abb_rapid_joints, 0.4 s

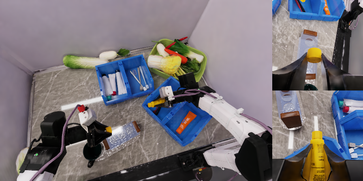R joints 3 90 56 -32 -68 -71, 309 -146 144, 10 94 -33, 99 -6 13, 24. L joints -17 71 52 -26 60 14, 227 94 210, 10 -93 -35, -88 -24 40, 28. Camera 140 -4 758, 39 -10 -91, -25 -97 0
T_ROB_R: MoveAbsJ [2.5,90.0,55.9,-31.7,-68.4,-71.3], vmax, fine, tool0;
T_ROB_R: g_MoveTo 23.8;
T_ROB_L: MoveAbsJ [-17.0,70.8,51.8,-26.4,59.6,14.4], vmax, fine, tool0;
T_ROB_L: g_MoveTo 28.0;

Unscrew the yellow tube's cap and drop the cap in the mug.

T_ROB_R: MoveAbsJ [-0.4,99.5,65.4,-49.1,-63.4,-94.7], vmax, fine, tool0;
T_ROB_R: g_MoveTo 0.0;
T_ROB_L: MoveAbsJ [-3.8,60.0,46.0,-51.1,58.4,44.6], vmax, fine, tool0;
T_ROB_L: g_MoveTo 0.0;
